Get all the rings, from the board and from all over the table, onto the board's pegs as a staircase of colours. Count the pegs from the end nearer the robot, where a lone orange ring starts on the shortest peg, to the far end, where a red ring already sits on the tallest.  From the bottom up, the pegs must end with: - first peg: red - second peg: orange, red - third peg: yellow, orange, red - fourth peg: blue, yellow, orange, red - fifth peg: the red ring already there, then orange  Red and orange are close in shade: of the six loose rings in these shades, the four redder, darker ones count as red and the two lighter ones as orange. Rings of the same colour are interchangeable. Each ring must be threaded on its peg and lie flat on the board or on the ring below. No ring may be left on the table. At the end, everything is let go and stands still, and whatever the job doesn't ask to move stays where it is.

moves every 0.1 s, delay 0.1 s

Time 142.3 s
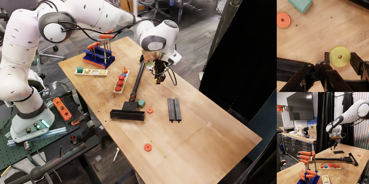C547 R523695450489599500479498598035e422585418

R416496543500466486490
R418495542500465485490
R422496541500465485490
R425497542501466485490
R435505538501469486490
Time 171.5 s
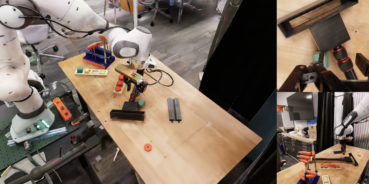C547 R493695420485598484421498561053e402569409

R531501414499498497500
R534502414498498497500
R538504413498498498500
R540506412498498498500
R540515416497498498500
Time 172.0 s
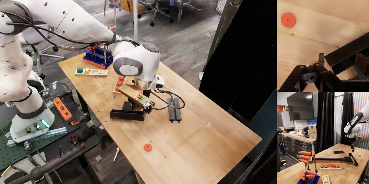C547 R500693387486598486421498561053e405571402

R538523421497498499500
R533532441498498499500
R529538458
R524533478
R519526490
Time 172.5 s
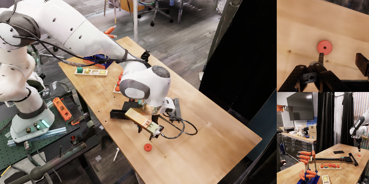C547 R507700362486598485420498560053e414577396

R516515497
R514507498
R513503499
R512503499
R510504499
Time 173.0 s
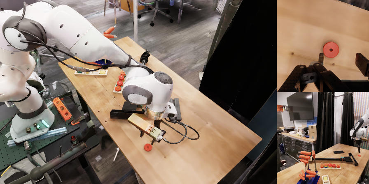C547 R510704361486598484420498560053e418580395

R506505500
R504504500
R501502500
hold
hold
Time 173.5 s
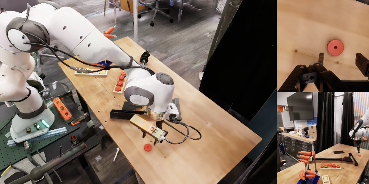C547 R512706361487598484419500559053e420581395

R499498499
R499498500
hold
R499499501
R499499501
R498499501
R498499500
R498499500
R498499500
R498499500
R498499500
R498499500
R498499500
R498499500
R498499500
hold
R498500501
R498501500
R498502500
R498509499
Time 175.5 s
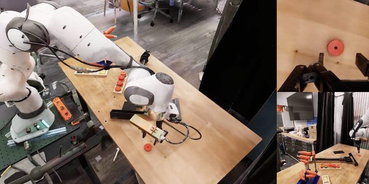C547 R512706361487598483420500559053e420581396

R499515498
R500524497
R501531496
R503534495
R504534494
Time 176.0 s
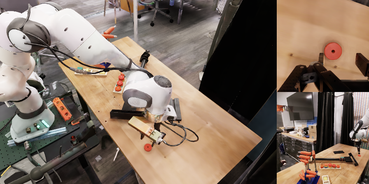C547 R510710361486598484419499559053e420582395

R506527495
R507519495
R507512497
R508508497
R508506497500501499495
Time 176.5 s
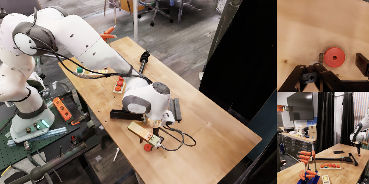C547 R509717360486598484419498559053e423585395

R508506497500501499495
R508506497499500499494
R508506497
R506506498
R504506499
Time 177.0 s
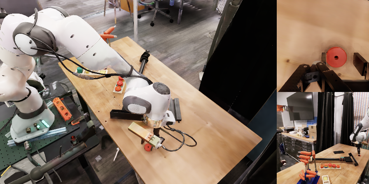C547 R510717359487598484419499559045e424585395

R503504499500500500460
R502500499500501500460
R501495500500501500460
R498491501500501500465
R497481501500501500465
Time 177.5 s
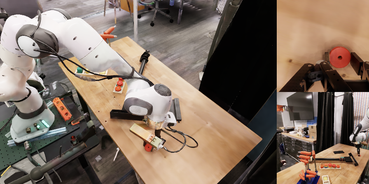C547 R511719359488598483419500559035e425586395

R496471501500501500465
R495455501
R492441502
R488436509
R485437515
